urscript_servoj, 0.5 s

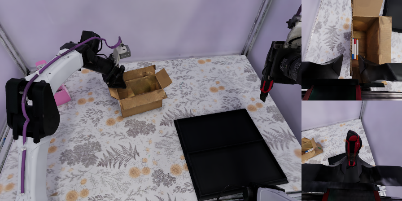R joints -15 61 72 -42 0 -1, 303 -385 313, 84 -21 -50, -24 -97 1, 35. L joints -16 134 121 -46 42 46, 503 66 122, 19 -75 -63, -97 -26 2, 51. Camera -105 -3 718, 63 -5 -77, -9 -100 -1
servoj([-0.2583, 1.0619, 1.2634, -0.7334, -0.0054, -0.0170]) # right
rq_move(150) # right
servoj([-0.2852, 2.3420, 2.1116, -0.7959, 0.7385, 0.7971]) # left
rq_move(100) # left

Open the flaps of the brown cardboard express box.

rq_move(255) # right
servoj([-0.2852, 2.3247, 2.1123, -0.8009, 0.7440, 0.8026]) # left
rq_move(103) # left
